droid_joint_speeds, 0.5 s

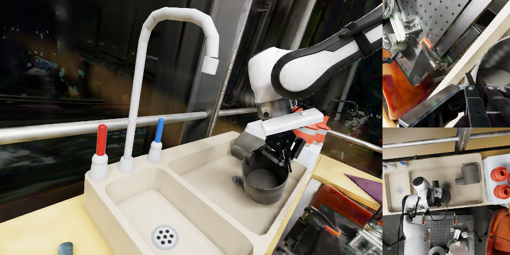R joints 15 16 -11 -122 -11 108 57, 435 -17 190, -46 -26 -85, 60 61 -52, 7. Camera 313 576 428, 64 -69 -34, -66 -72 23

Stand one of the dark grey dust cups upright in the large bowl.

[-0.35, 0.15, -0.01, 0.16, 0.49, -0.10, -0.81, 1.00]
